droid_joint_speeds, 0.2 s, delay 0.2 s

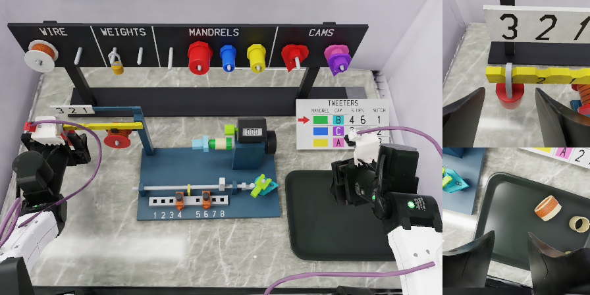R joints -6 61 58 -48 -13 -17, 268 -305 191, 62 17 -76, 27 -96 1, 47. L joints 12 81 32 39 10 2, 415 362 165, 98 2 -17, 2 -100 0, 71. Camera -24 5 951, 46 -3 -89, -2 -100 3

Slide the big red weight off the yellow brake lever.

[0.00, 0.00, 0.00, 0.00, 0.00, 0.00, 0.47, 0.00, 0.01, 0.01, 0.02, -0.01, 0.00, 0.65]
